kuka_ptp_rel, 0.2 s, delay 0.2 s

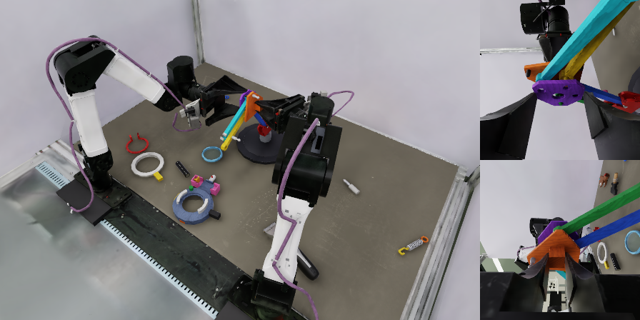R joints 18 109 60 50 -57 89, 380 -12 228, 25 97 0, 1 0 -100, 21. L joints -16 97 45 51 69 92, 362 47 227, 8 -100 -1, 0 1 -100, 68. Camera -230 -399 776, 54 42 -73, 60 -80 -1

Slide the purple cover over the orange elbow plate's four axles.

R: GRIP(0.6)
L: PTP_REL {A1 0.00, A2 0.05, A3 0.08, A4 -0.05, A5 0.01, A6 0.00}
L: GRIP(27.2)
